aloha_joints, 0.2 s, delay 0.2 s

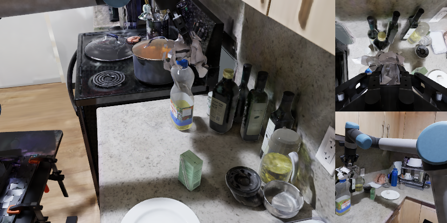R joints -176 -72 68 -111 -101 1, 709 136 380, 44 -16 -88, -4 -99 16, 28. Camera 578 -691 719, 7 80 -60, 100 -9 0
[-3.072, -1.264, 1.185, -1.945, -1.760, 0.025, 0.33]

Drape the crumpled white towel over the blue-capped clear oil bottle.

[-3.014, -1.231, 1.154, -1.936, -1.785, 0.082, 0.00]
